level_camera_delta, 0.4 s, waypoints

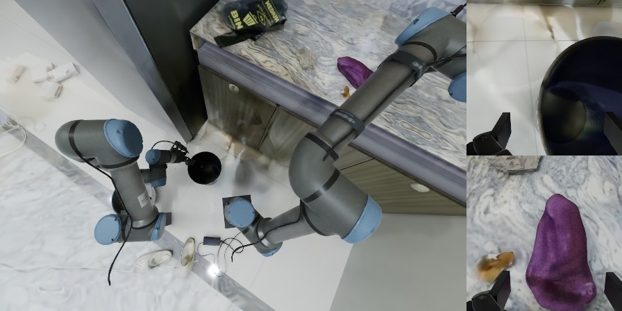R 532 455 464, -25 82 51, 71 -21 67, 88. L -256 1084 322, 43 87 25, 76 -21 -61, 88. Camera 1426, 3 95 30, 100 -3 0

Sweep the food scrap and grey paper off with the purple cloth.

R496508513498502503500 L503517507500499500465
